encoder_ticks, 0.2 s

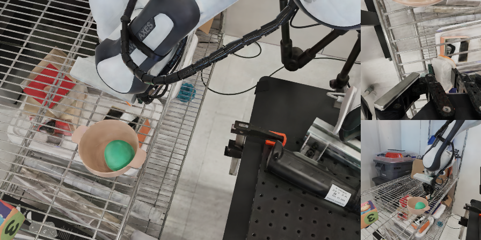R joints -13 46 -2 -105 2 150 84, 602 -158 13, -3 1 -100, 98 -17 -3, 30. Camera 342 326 852, 15 -47 -87, -95 -30 0
1899,2577,2030,855,2071,3749,3004,30

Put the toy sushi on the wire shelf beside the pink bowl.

1900,2581,2029,858,2075,3770,3007,0
